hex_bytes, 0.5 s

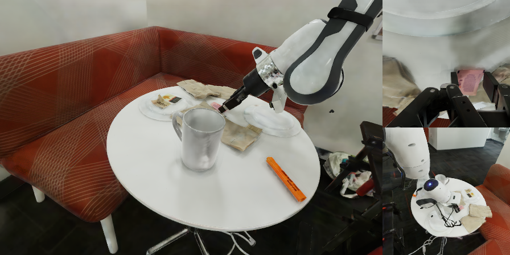R 145 326 564, -51 81 27, -48 -1 -88, 38. Camera 341, 5 60 80, 100 -8 0

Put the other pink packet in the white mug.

8078027FF7FA80E7FBFF4
